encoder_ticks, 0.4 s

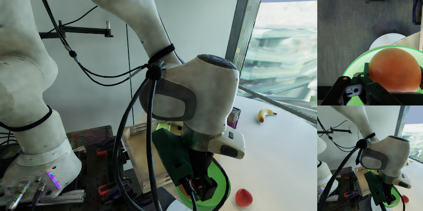R joints -11 6 -21 -149 3 153 -34, 371 -234 65, -2 0 -100, 0 100 0, 69. Camera 184 -454 466, 32 82 -48, 93 -35 2
1922,2115,1812,355,2087,3787,1661,69

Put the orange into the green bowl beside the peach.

1921,2127,1813,351,2117,3816,1631,29
